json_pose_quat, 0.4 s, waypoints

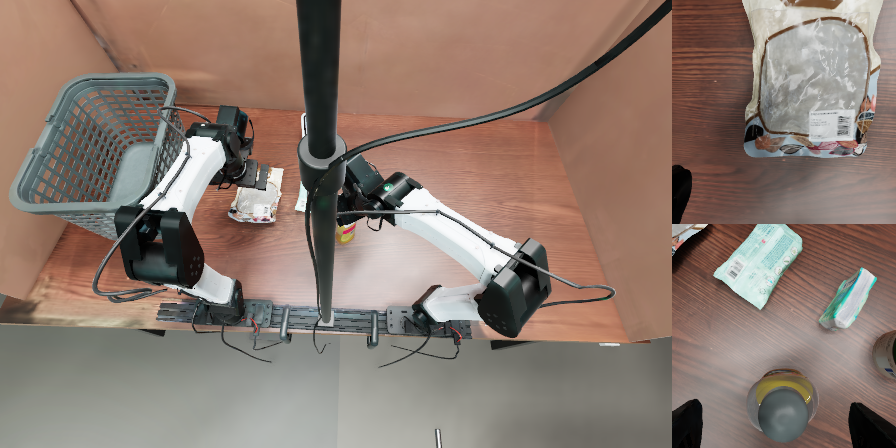R 247 -33 192, 44 26 -86, 51 -86 0, 71. L 312 247 177, 26 11 -96, 0 -99 -12, 99. Camera -159 -11 880, 45 0 -89, 4 -100 2
{"right": {"position": [0.247, -0.033, 0.192], "rotation": [0.071, -0.930, -0.253, -0.256], "gripper": 0.071}, "left": {"position": [0.312, 0.247, 0.177], "rotation": [0.059, -0.990, 0.008, -0.131], "gripper": 0.099}}

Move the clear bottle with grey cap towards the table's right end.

{"right": {"position": [0.245, -0.035, 0.163], "rotation": [0.062, -0.934, -0.256, -0.244], "gripper": 0.070}, "left": {"position": [0.312, 0.248, 0.177]}}
